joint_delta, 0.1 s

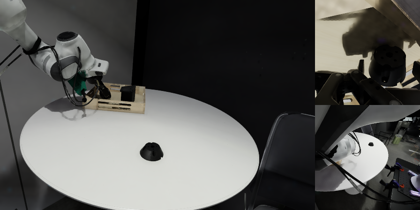R joints 39 41 -18 -98 36 176 11, 772 264 39, 62 15 -77, 18 93 33, 76. Camera 194 -374 319, 82 44 -36, 51 -85 12

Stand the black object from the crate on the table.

R483498522500514512471496
